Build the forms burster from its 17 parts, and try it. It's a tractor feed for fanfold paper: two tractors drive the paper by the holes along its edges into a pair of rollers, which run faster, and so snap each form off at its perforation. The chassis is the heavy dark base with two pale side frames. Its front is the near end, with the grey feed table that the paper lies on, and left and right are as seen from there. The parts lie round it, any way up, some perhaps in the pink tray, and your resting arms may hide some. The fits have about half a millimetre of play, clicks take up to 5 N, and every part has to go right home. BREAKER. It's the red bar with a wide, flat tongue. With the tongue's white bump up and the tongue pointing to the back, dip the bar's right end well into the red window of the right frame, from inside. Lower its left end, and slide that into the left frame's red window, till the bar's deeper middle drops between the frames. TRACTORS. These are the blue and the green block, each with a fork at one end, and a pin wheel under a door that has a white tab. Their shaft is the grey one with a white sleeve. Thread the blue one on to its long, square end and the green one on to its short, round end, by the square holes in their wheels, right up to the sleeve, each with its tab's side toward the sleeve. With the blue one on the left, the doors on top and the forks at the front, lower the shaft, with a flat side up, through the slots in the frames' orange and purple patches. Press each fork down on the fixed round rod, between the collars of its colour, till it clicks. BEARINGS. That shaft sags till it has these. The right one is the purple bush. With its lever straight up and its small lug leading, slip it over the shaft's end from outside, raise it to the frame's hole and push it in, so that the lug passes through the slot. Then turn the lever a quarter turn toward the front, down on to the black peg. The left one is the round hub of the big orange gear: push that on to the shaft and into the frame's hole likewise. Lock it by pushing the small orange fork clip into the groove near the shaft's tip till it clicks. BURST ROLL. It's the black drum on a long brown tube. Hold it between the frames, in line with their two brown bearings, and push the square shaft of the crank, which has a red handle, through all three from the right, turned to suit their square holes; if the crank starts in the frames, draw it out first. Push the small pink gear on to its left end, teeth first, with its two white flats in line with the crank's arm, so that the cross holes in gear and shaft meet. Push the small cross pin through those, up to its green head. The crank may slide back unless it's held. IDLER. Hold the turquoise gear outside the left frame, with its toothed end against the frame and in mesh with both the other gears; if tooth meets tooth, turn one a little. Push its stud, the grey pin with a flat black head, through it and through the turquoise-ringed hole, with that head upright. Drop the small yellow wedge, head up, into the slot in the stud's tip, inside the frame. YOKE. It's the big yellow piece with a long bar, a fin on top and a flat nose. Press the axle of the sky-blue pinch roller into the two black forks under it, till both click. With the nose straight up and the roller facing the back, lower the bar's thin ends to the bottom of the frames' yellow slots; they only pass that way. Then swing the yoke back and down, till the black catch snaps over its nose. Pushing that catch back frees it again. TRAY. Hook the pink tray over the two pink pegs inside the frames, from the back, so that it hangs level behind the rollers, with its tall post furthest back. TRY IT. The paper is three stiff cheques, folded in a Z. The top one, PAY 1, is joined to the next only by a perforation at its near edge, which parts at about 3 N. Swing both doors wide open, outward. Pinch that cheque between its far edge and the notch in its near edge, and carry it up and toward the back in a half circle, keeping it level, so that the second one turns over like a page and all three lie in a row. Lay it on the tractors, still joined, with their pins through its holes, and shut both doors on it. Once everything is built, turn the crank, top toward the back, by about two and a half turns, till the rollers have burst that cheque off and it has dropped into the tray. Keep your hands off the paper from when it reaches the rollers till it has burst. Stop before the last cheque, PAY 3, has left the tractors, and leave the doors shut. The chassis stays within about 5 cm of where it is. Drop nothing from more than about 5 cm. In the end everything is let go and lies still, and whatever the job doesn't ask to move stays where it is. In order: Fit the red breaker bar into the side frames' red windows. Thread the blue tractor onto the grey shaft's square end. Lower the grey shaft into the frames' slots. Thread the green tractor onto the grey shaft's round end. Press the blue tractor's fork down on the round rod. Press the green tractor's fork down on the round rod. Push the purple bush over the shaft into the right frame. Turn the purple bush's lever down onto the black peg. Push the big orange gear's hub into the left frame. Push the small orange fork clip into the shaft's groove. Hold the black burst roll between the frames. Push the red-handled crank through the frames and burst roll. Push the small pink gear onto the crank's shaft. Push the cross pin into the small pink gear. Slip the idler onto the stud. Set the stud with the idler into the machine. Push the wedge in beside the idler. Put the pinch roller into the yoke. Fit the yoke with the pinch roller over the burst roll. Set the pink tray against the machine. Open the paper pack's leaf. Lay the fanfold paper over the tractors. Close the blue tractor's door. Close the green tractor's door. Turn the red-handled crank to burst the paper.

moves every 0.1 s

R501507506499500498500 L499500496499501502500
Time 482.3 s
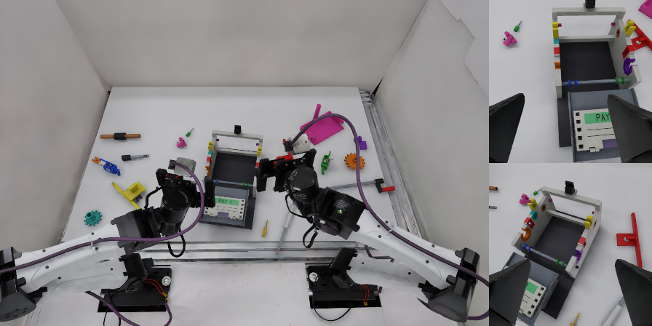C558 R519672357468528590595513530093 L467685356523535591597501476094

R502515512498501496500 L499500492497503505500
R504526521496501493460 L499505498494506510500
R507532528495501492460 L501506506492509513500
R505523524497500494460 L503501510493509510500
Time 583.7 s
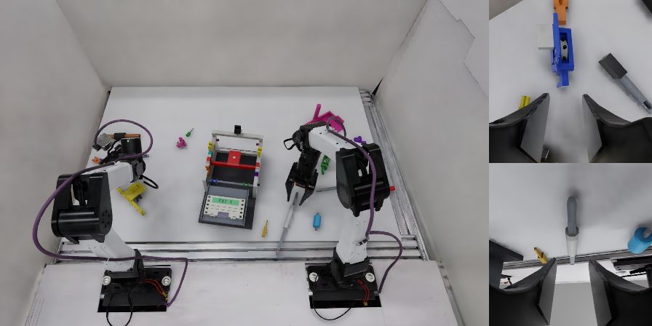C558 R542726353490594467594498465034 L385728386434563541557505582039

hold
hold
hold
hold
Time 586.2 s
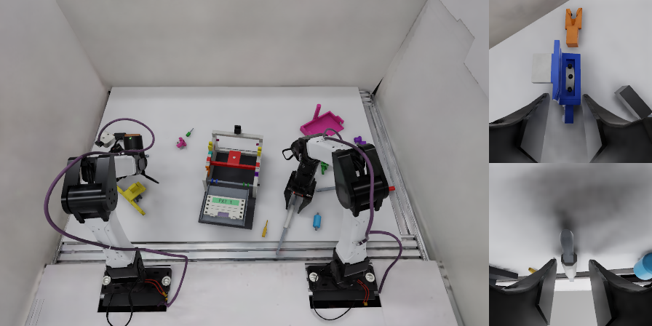C558 R542735349490594469593498464034 L375733389423556530549523584039

R498503498 L501500502
R499502499 L501500502
L502500502
L501499501
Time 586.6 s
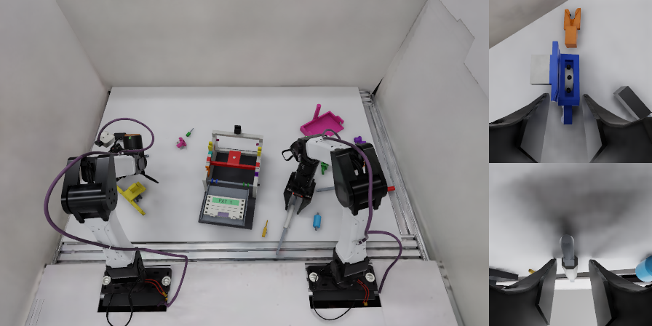C558 R541736349490594467593498464034 L375733389423557530549522584039

L501499501
R500500500500499500465 L501499501501500500461
R500500500500499499465 L500499501501500500461
R500500500500499500478 L500499500501500500476
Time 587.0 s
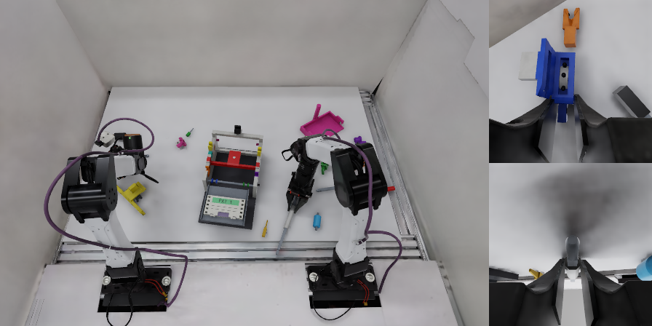C558 R541736349489594467593498464016 L375733390423557530550522584020

R500500500500499499485 L500499500501500500481
R501500501500500499485 L500499500501500500481
R501500501500500499485 L500499500500500500481
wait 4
R501491501 L500491500
R500483502 L500482500
R499468504501500501490 L504468501501502500490
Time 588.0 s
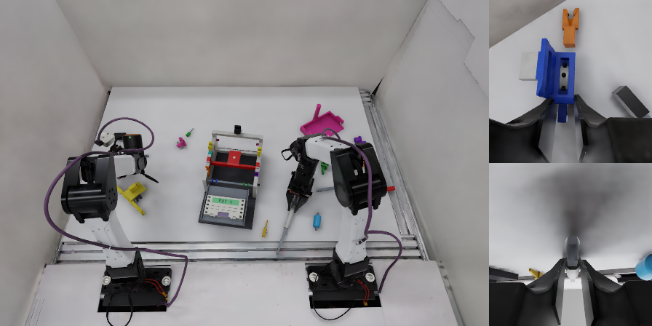C558 R541735350490594467593497464016 L376733390424557530550522584020

R499456504502500502490 L509455503502504500490
R497441508507501505490 L522444504504510500490
R496429510511501508490 L534441505504516499490
R496419511515501511490 L548445502504522499490
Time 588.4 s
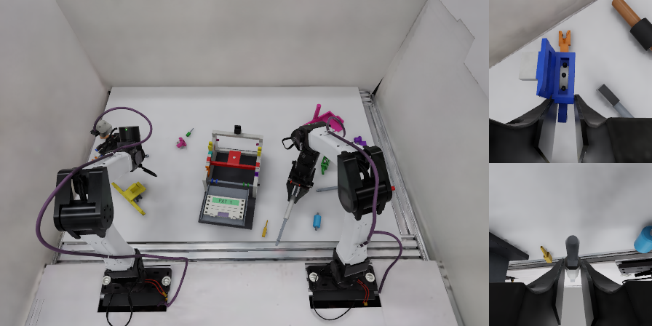C558 R540722354488596474593502464016 L381716392427555541557516581020

R495416510517501514490 L553451499503525499490
R498416504517501515490 L552459493502526499490
R500416500518500515490 L551468487500527500490
R499421500520500515490 L550476482499527501490
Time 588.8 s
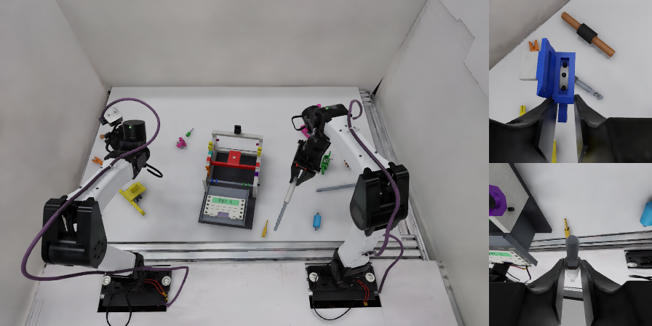C558 R539699358477597493591519464015 L397698393440550563575509565020

R496426501522499514490 L549478480500527502490
R492440510524500513490 L548479479501527502490
R488451519525501512490 L546480478502527502490
R482463531526502511490 L540484479501524503490
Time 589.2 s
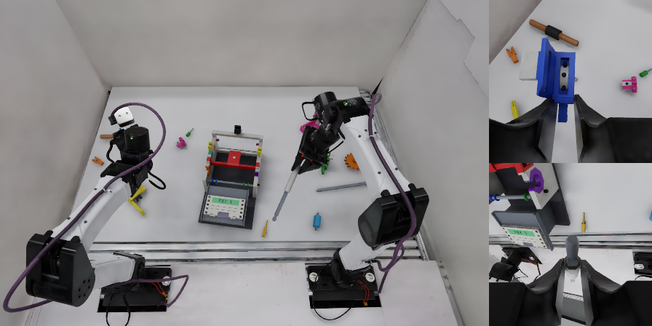C558 R538684359470595509590531468015 L411689389456545577588506547020

R476469542528504511490 L535490480501522503490
R477473540525504510490 L525499485499516503490
R475475543526504511490 L519505488497512503490
R474477546526506510490 L517507491497509502490
